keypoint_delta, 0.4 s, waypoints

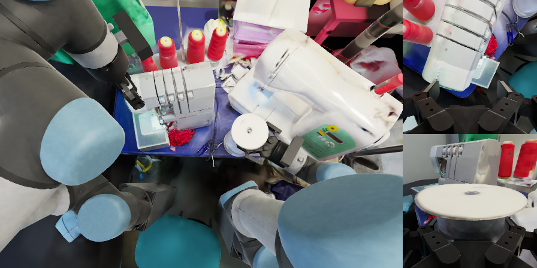R 153 623 160, -82 14 55, 56 1 83, 82. L -170 432 220, 2 100 2, 56 0 -83, 85. Camera 1112, 1 97 25, 100 -1 0

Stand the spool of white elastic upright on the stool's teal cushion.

R508465499522502533477500467 L500500500
